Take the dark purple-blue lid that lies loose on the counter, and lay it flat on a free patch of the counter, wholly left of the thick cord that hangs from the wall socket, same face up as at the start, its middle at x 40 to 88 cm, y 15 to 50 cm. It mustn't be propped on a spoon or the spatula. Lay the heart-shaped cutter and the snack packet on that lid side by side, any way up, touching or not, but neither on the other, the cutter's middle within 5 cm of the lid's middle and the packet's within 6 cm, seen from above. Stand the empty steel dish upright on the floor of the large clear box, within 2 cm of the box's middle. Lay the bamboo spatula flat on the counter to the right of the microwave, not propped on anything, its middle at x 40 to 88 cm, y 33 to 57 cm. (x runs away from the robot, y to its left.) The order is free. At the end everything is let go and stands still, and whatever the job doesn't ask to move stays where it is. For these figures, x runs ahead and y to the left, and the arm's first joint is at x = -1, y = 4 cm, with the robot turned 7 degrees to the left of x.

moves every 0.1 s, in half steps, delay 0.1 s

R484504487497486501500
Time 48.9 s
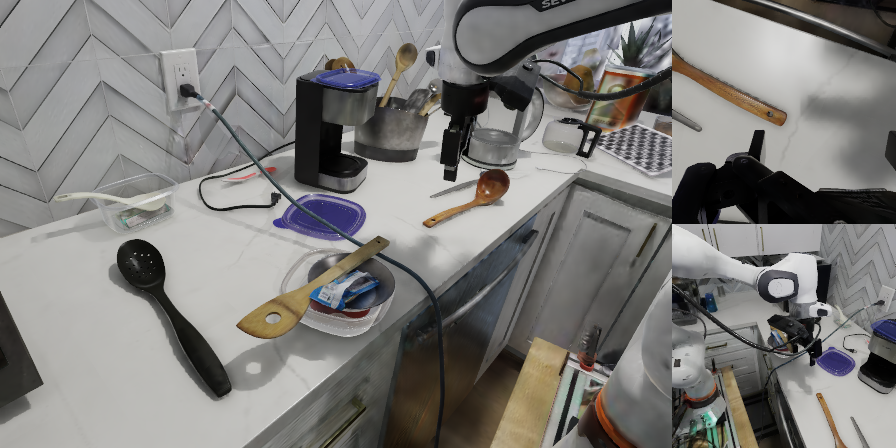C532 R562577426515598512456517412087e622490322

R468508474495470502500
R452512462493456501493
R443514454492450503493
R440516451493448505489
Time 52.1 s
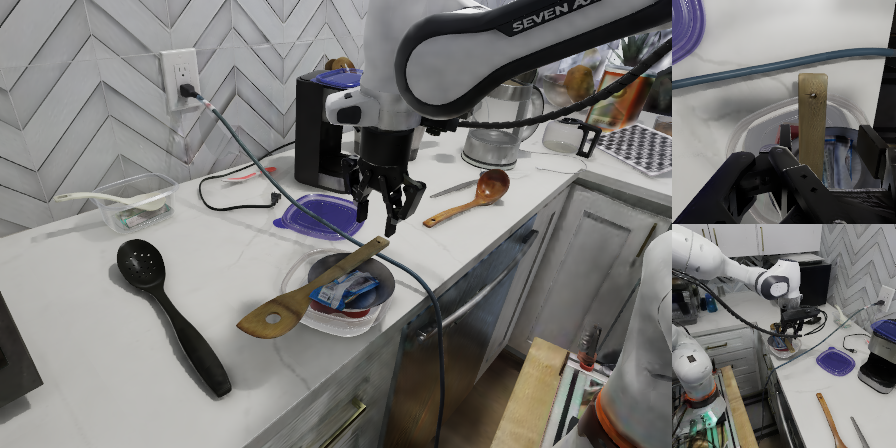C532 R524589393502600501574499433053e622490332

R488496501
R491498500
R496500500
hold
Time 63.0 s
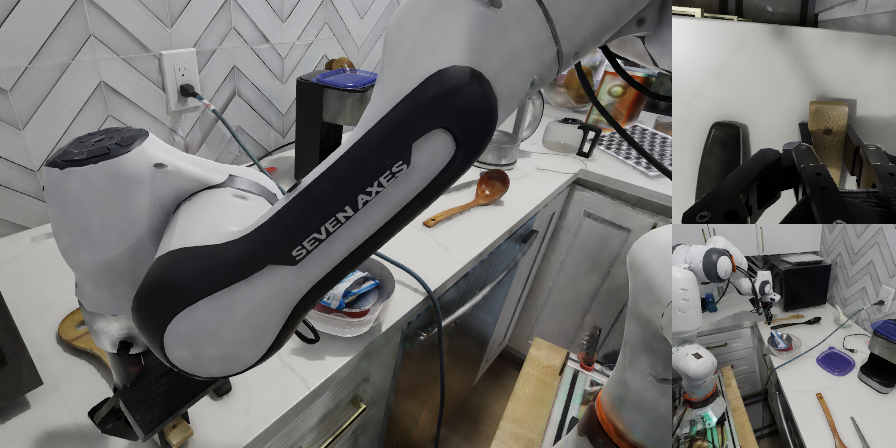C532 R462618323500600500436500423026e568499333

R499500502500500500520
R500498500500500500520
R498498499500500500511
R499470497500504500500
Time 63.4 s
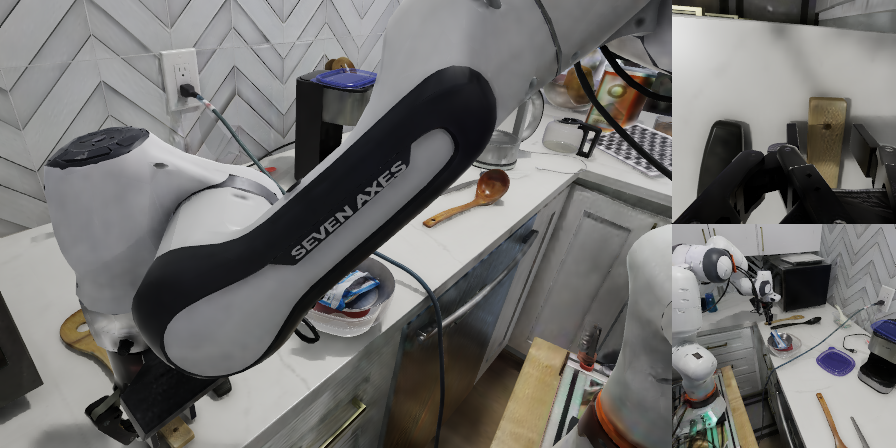C532 R462618324500600500436500423045e568499333

R500442500500506500500
R509404514501518498500
R526372527500526496500
R549368562498534495500
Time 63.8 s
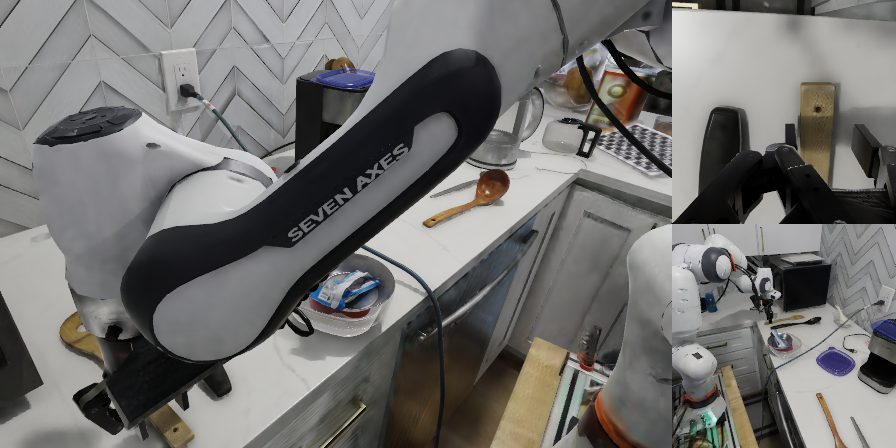C532 R460612325499600501433500426046e570498333

R568376587497538496500
R577414594495536497500
R581448592493532496500
R585476580493528496500
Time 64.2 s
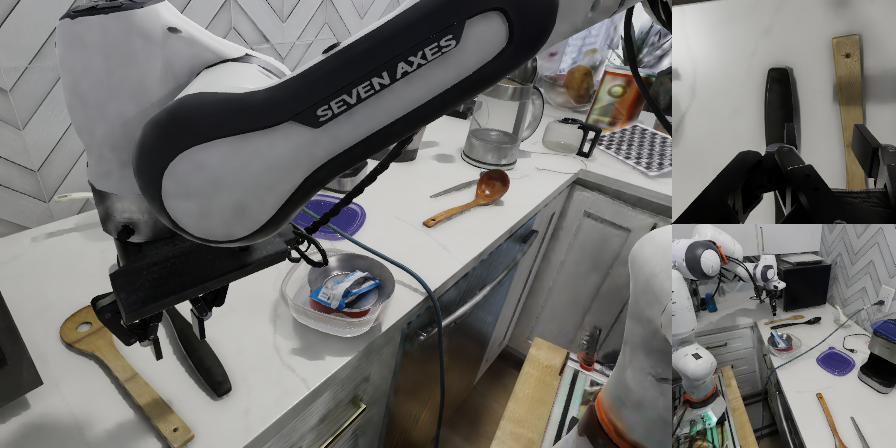C532 R464595338498600503421500439046e579494333

R571492550492522494500
R570496548491520495500
R566496550493522496500
R571496564493524496500
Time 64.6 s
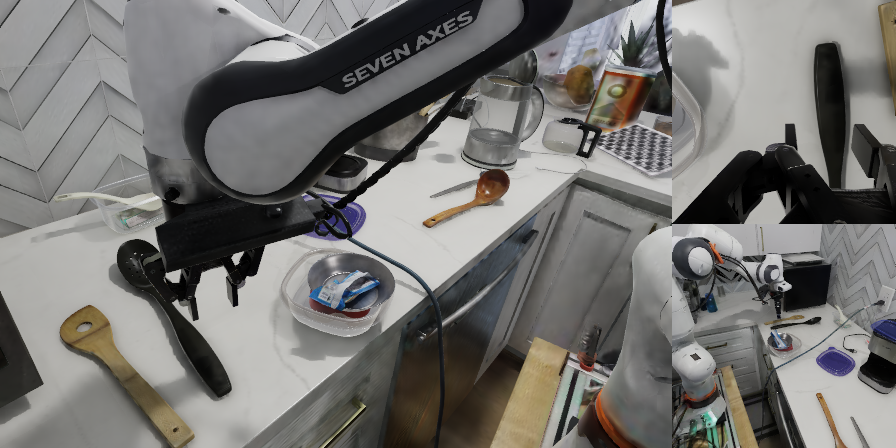C532 R471594350499600503415501448046e585492334

R562494550492520498500
R561494552492520498500
R563494553493522501500
R565494561493524501500
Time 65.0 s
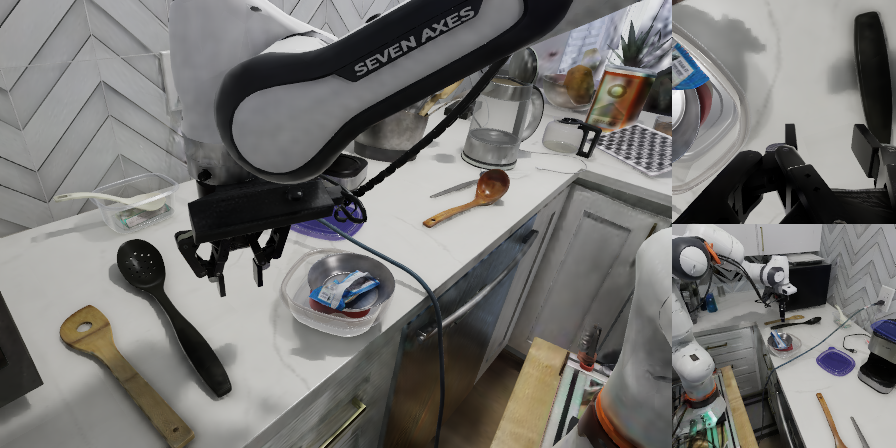C532 R477594361500600503410502457046e588491335

R557494546493520501500
R556494549493520501500
R555496551492522503500
R559496560492524503500
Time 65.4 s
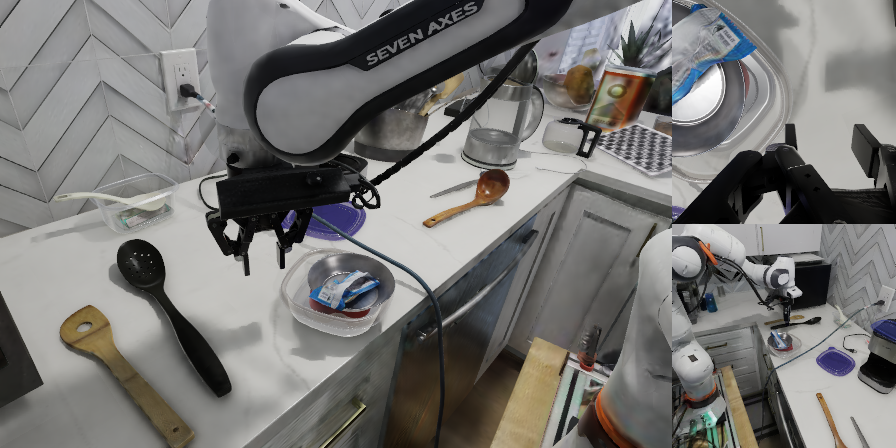C532 R483594372501600503406502466046e591491336

R550496546494520503500
R551496549494520503500
R551496549494522503500
R555496560494524503500
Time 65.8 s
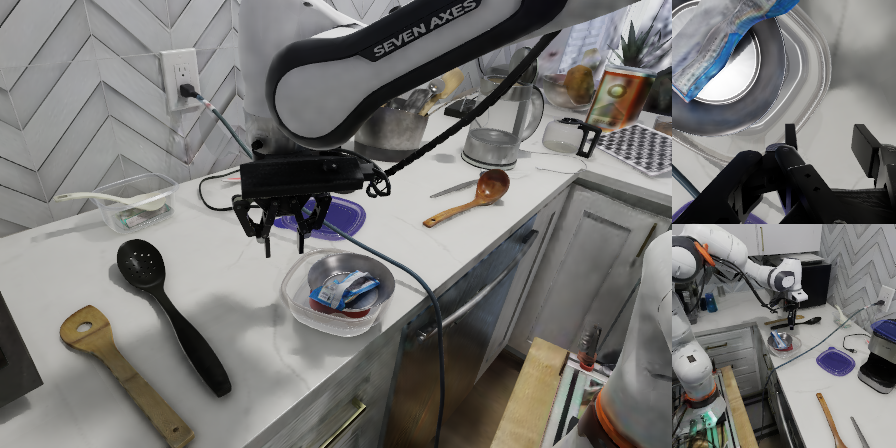C532 R489595382502600503403502476046e593490337

R546496546494520503500
R546496551495520504500
R547496552495522504500
R552498561495524504500
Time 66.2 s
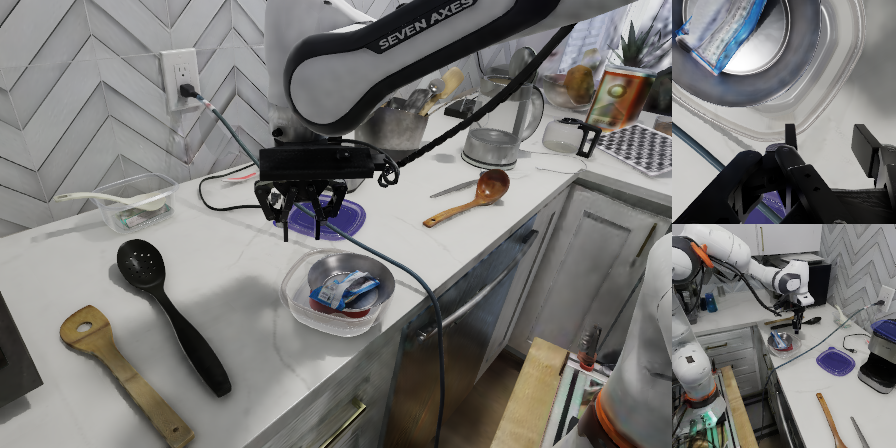C532 R495595393502600502401502486046e594490339

R545498548495520504500
R545498553495520504500
R544498554495520504500
R546498564495524504500
